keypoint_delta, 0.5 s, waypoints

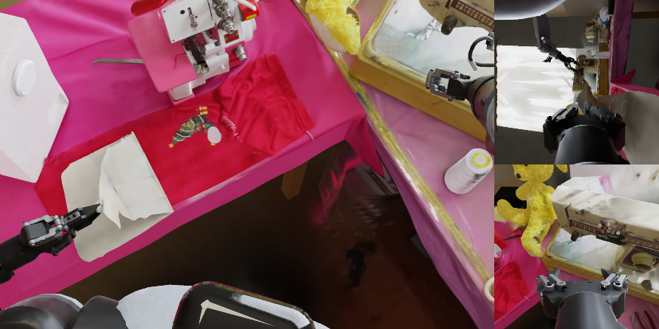R 334 877 441, 7 81 58, 99 2 -15, 90. L -238 970 257, 88 -15 45, 17 99 -1, 13. Camera 1109, 0 95 32, 100 0 0

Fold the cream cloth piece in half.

L487517492498491501499500501
